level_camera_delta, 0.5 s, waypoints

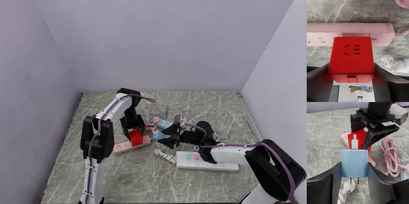R 33 667 372, -97 4 22, 22 1 98, 42. L -96 741 414, 6 98 -17, 94 0 33, 60. Camera 823, 0 75 66, 100 0 0

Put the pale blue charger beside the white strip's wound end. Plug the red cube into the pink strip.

R500500500500500500458 L499516500501500500459
